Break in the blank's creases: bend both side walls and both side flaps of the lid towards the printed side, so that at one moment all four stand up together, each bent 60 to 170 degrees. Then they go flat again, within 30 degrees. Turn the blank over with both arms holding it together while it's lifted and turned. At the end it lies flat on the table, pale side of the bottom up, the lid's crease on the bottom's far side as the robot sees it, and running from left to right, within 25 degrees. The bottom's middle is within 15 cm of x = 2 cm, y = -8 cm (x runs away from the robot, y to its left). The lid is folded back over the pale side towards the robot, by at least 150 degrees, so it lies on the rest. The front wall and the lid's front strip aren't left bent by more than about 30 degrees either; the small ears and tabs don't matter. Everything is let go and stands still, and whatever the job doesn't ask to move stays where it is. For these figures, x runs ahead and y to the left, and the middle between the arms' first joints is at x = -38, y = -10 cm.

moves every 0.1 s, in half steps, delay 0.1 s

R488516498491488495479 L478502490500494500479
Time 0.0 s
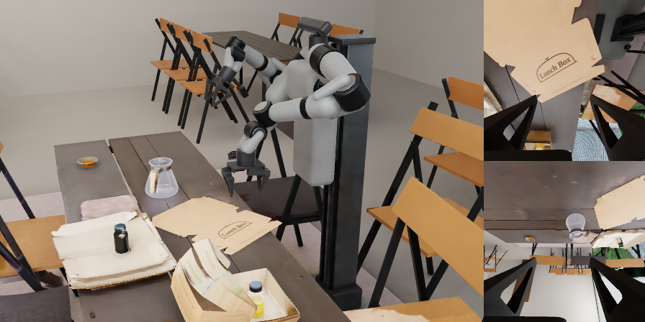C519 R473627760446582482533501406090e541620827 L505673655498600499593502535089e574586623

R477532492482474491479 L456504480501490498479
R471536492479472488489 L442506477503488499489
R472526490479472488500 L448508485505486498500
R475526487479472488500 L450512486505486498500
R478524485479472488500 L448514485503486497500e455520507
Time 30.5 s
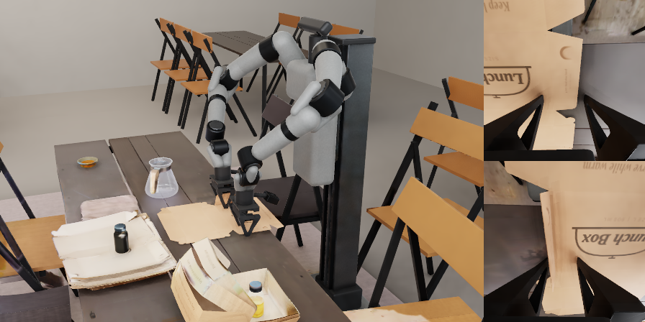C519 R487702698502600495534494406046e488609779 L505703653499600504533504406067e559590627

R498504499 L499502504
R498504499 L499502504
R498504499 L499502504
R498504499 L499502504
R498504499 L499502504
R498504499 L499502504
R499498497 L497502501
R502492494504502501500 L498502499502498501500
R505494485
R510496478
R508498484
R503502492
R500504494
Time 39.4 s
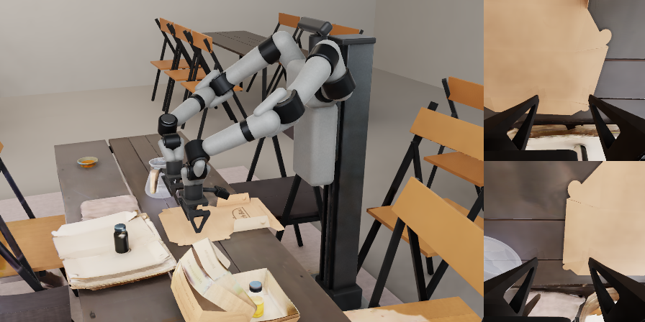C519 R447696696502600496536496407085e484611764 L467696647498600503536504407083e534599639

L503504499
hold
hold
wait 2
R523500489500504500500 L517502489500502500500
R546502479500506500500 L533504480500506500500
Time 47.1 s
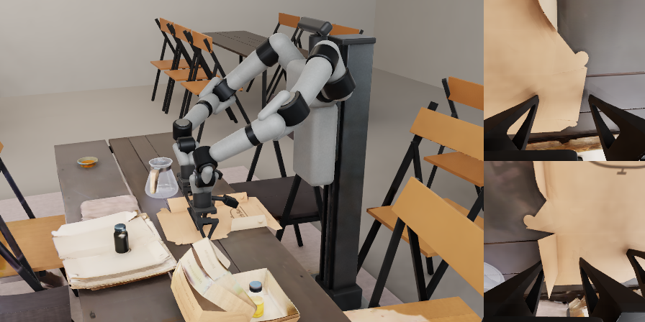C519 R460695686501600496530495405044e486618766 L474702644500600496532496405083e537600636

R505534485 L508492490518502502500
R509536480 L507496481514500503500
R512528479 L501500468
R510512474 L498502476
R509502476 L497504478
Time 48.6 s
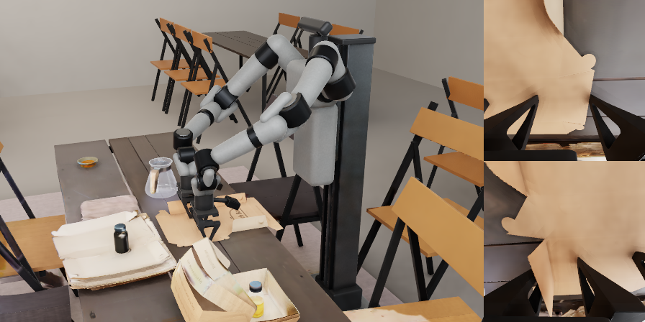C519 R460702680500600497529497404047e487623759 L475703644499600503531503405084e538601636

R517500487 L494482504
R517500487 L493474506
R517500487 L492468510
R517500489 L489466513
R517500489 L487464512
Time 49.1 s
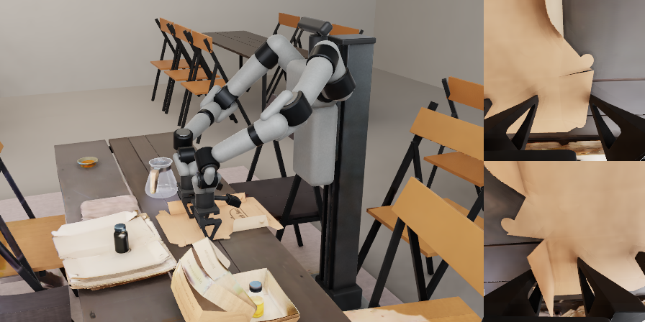C519 R460702680500600497530497404047e487623759 L476700644500600502532502405085e539599635

R517500487 L487464512
R515500488 L486462516
R517500489 L486464516
R517500489 L493466495
R517500489 L501470473
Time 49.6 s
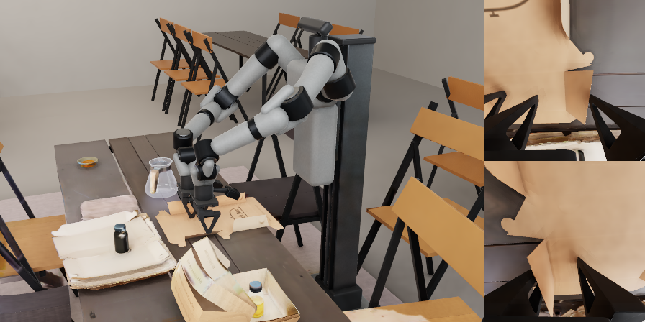C519 R461702679500600497530497405047e488623759 L475694647500600505531504405085e540596635

R515502488 L505494457
R508502496 L505516444
L497526463
R499500504 L500534483
L493524502
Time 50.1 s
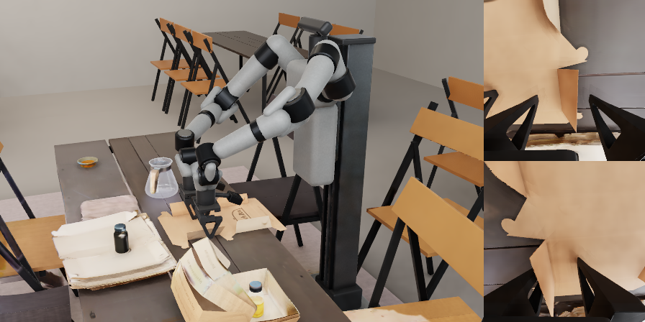C519 R463702678501600496530495405047e488623759 L478700640501600504531503405085e540597634

L484510513
L481492510
L483480511
L485470505497498503491
L486464503497498503491
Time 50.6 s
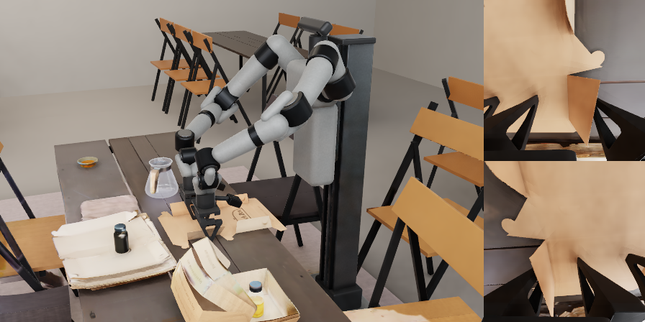C519 R463702678501600496531495405047e488623759 L476701647501600506531505405080e539599635

L486470493
L489474490497498503487
L491478488497498503486
L491480490497498503493
R499496504 L490484488495498502485
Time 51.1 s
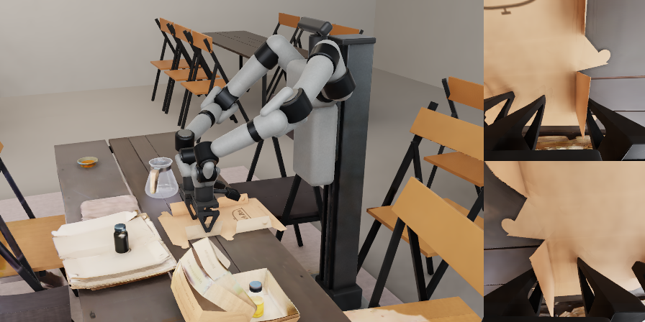C519 R463702678501600496531495405047e488623759 L475697649500600506530505405061e539597635

R500492506502500501500 L492488486496498501485
R499488504 L491490490496498501492
R493486506503500503500 L490490492
R491488507 L489490494495498502500
R493488508503500503500 L491490490495498502500
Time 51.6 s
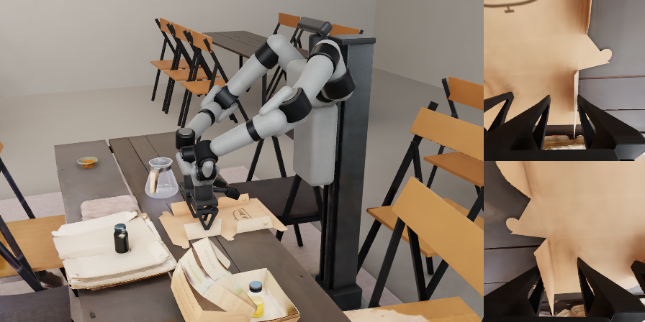C519 R463700678501600496531496405047e487622759 L475697649501600503531503405045e538597636

R493492506 L490488488
R494496504 L488486491
R495498502 L489488490
R495498502 L491488488
R495498502 L491488488
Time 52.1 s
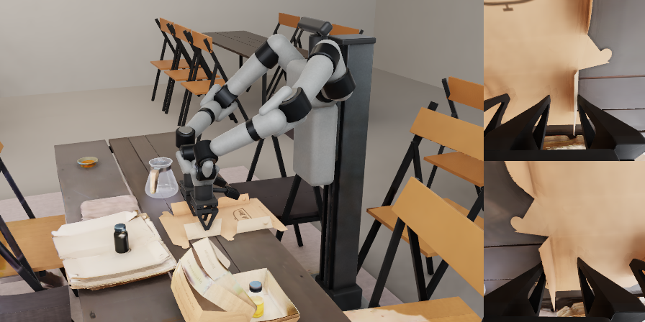C519 R463699679501600497531497405047e487622760 L475697649501600503531502405045e538597636

R495498502 L491490488
R495498502 L496496494
R497498501 L499498496
L497498497
L498498495
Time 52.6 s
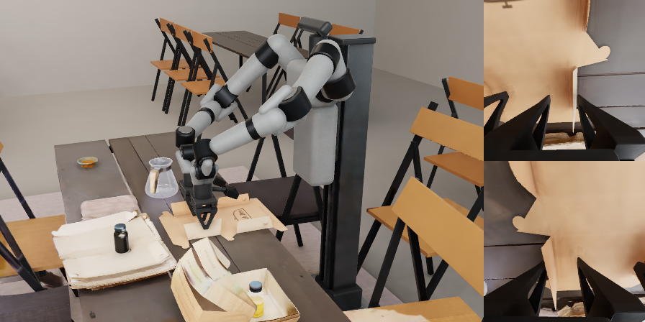C519 R463699679501600497531497405047e487621761 L474696649500600502531502405045e539596635

hold
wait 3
R491480520502496501478 L510496478498496499479
R480460542504492501478 L523494455496492499479
R481464540504492501489 L523494455496492499489
R484488537 L519502464
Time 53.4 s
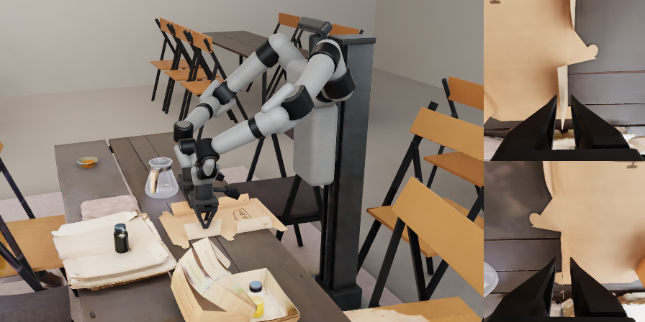C519 R460694685499600499534500406023e486619764 L476694641500600499535499406022e540595634

R489504536 L517508470
R488516538 L517518470
R489520530 L518524468
R496516516 L513522483
R499516508e504518506 L510522495
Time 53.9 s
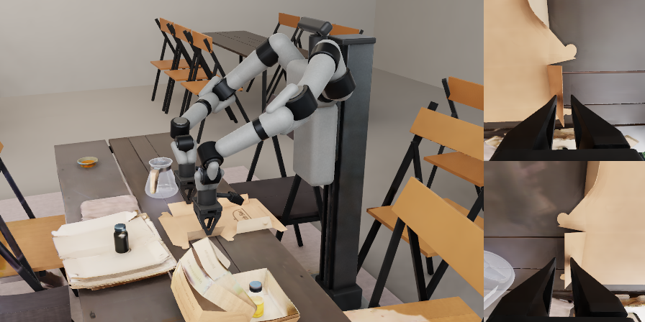C519 R457696692499600501535501406024e486617768 L478697635500600498535499406023e542595633

R497518508e505520504 L507520498
R501520509 L508522496
R502514505 L506516500
R500510500 L502514505
R500512500 L502514507
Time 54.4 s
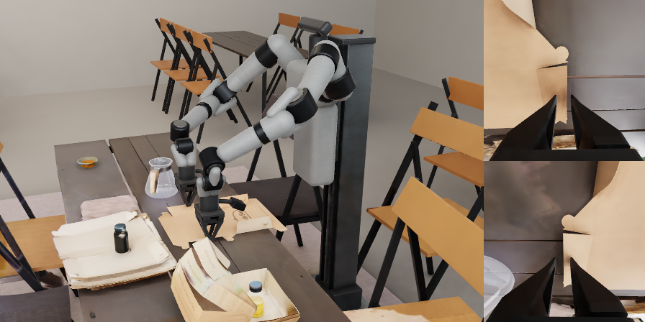C519 R457699693499600500535501406024e487620769 L479699632500600498536498407023e542597633

R501516503 L504518508
R502512501 L504516508
R502512501 L502514507
R500512500 L501514509
R501510498 L501512509
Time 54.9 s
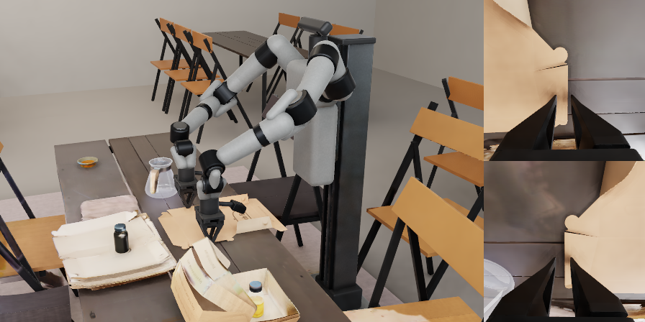C519 R456701695499600501535501406024e487620769 L480702632500600498535498406023e541598633

R501506498 L501510509
R503502492 L502506507
R504502495 L501506509
R502502494 L501506509
R502502494 L502506507
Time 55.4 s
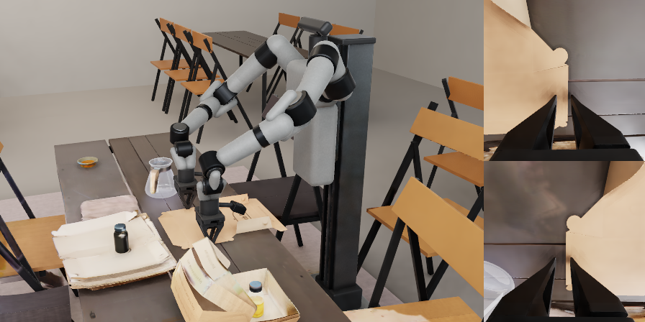C519 R456702695499600501535501406024e487621769 L480702632501600499535499406023e541599633

R501502496 L502504507
L501502504
L501502504
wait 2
R529478498495500513521 L522478521495500515521
R558454493490500528521 L543454539490498528521
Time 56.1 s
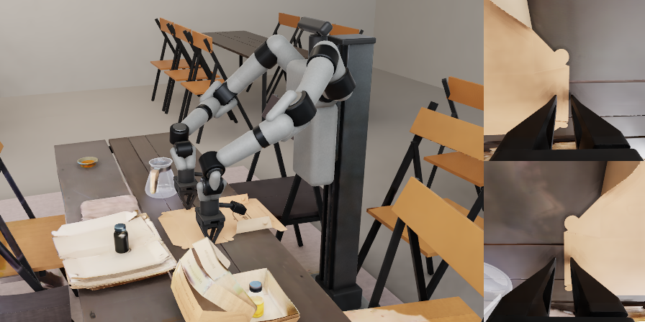C519 R460698692493600496535498406038e488621773 L482702639493600499534502406037e547596631

R583466500491496524512 L571462534490498522512
R570496519498500518500 L559474502487494519500
R566510524501502515500 L560488511488496515500
R548506515501500509500e519522528 L542494513493498506500
R546506513499500508500e520526527 L540498508493498506500
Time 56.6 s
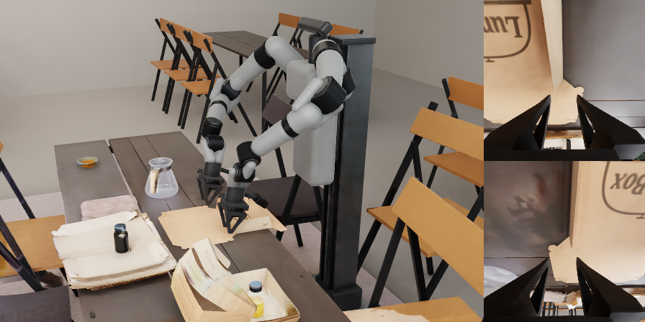C519 R476696692479597490536498407044e492622784 L495699647480598494535501406043e562587626

R553510517498502510500 L544498508491498512500
R576514519499500508500 L566508524495500509500
R556512516 L548508509494498504500
R532508516501502504500 L533504502494498504500
R528506517500502506500 L531504503495498507500
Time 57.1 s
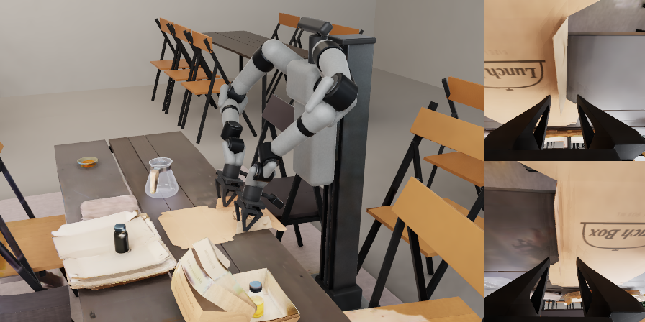C519 R486698694472595488536499407044e496626789 L503699651472596490535501406043e568586626

R541510517501500504500 L538508506
R536510517 L535508502496498501500
R523504513501502503500 L522502499
R519502511 L522504499497498501500
R519502511501500503500 L518504496
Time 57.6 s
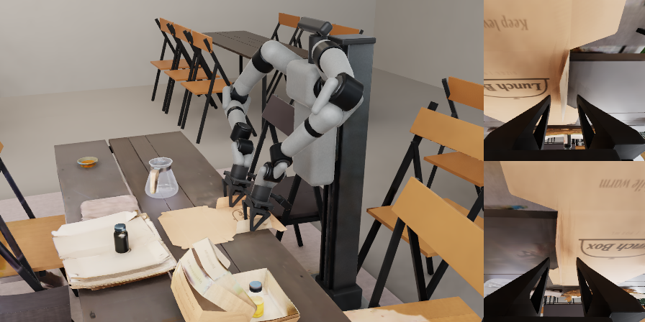C519 R493700696470594487536499407044e498628791 L509701654469595489535501407043e571586625

R517504511 L518502498497498501500
R517504511 L515502499
R516502510 L516502497
R516500510499502502500 L516502497496500501500
R514502509 L512502496
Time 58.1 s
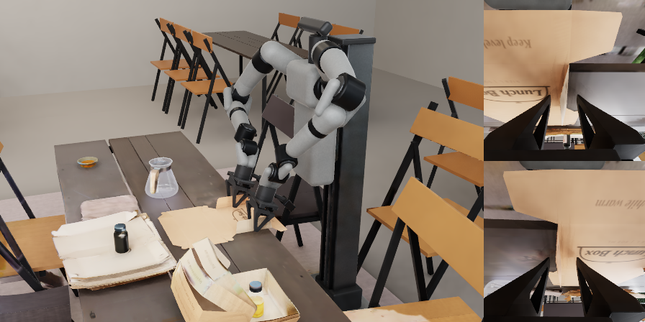C519 R495700697468594486536499407044e499628792 L512701655468594489535501406043e573586625

R512502509503500499460 L510502495498498499460
R507498505503500499460 L505500491498498499460
R505498504503500499471 L505498491498498499471
R505498504501500498492 L504498495498500499492
R506500502
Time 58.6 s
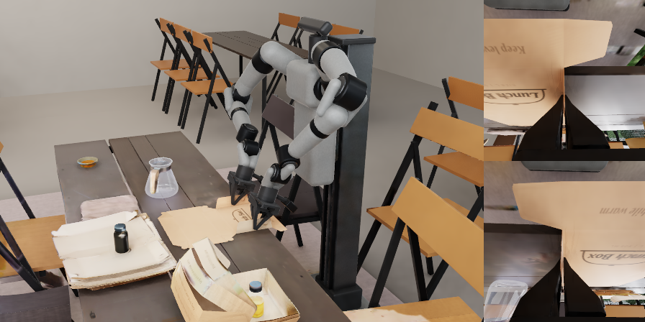C519 R495701698467594488536500407001e499628792 L513702654468594487536500407001e573586625

R506498500
R507498498
R507498498
R504500499
hold
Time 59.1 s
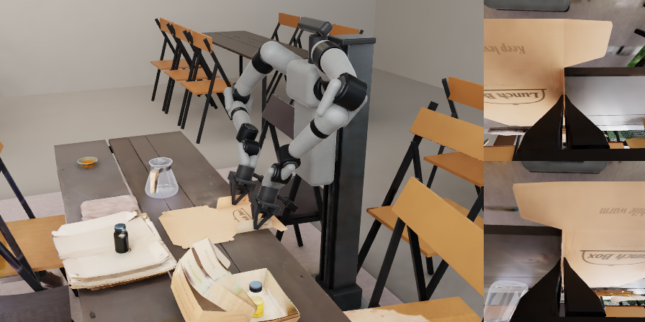C519 R496701699468594488536500407001e499627793 L513702654468594488536500407001e574585626

hold
R501456498495500485500 L501456498514498492499
R499412497489500471500 L499414496529496485499
R481386489481502470500 L484388492536494490499
R477396494482504472500 L479390488533494491499
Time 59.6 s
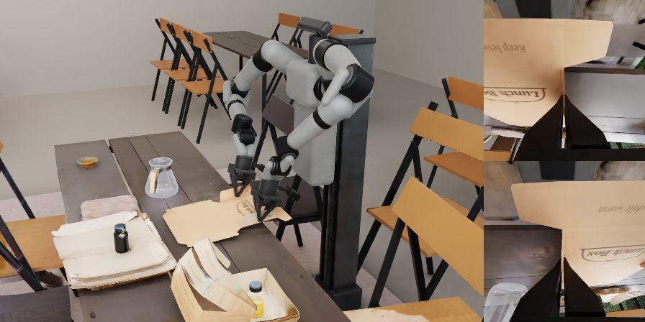C519 R496687698485597482534488407001e498620797 L515689654477597502538511408001e579578627

R489412500486506469500 L490406492536492488499
R486414497484506469500 L489412490536492488499
R485420495484508469500 L487420489535490487499
R486428497486508469500 L484424490535488487499
R484438498488510468500 L484430490535486487499
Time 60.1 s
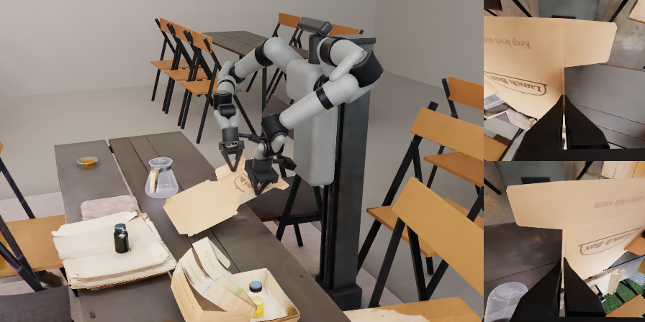C519 R496665698517593468519465408001e497607803 L515667653492594534548534419001e582571629

R482442496488512468499 L482436491535486487499
R481448495488514470499 L478442490533486486499
R481450495486516469499 L476446491531486486499
R479452494488518468499 L474452490531486486499
R477456494490518469499 L474456489529484485499
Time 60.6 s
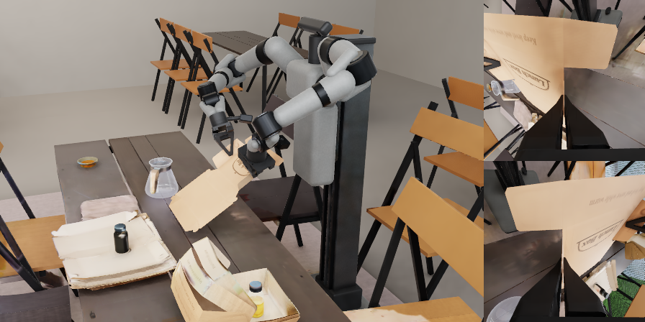C519 R493652696538581455495453412001e497603805 L511652650498581559563547438001e577571628

R479460492489518471500 L473458488529484485499
R479462492489520471499 L476462491527484484499
R479464492489522471499 L478468490525482484499
R479466492491522471500 L476466489525482484499
R481470495493524472500 L476468491523482483499
